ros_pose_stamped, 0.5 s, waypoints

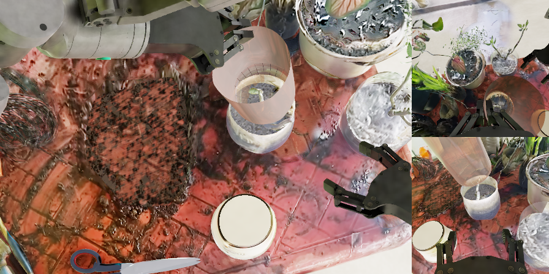R 316 -210 138, 69 61 -39, 60 -78 -17, 72. L 441 -80 328, 17 -79 -59, -98 -8 -18, 5. Camera 158 -16 856, 30 -1 -95, -14 -99 -3
right_pose: {position: {x: 0.3161, y: -0.2101, z: 0.1381}, orientation: {x: -0.802, y: -0.222, z: -0.497, w: 0.245}}
right_gripper: {position: 0.0724}
left_pose: {position: {x: 0.4409, y: -0.0796, z: 0.3277}, orientation: {x: 0.628, y: -0.634, z: 0.380, w: 0.242}}
left_gripper: {position: 0.0051}

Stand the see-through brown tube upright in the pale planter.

right_pose: {position: {x: 0.3161, y: -0.2099, z: 0.1381}, orientation: {x: -0.802, y: -0.222, z: -0.497, w: 0.245}}
left_pose: {position: {x: 0.4416, y: -0.0775, z: 0.3149}, orientation: {x: 0.626, y: -0.632, z: 0.385, w: 0.247}}
left_gripper: {position: 0.0000}
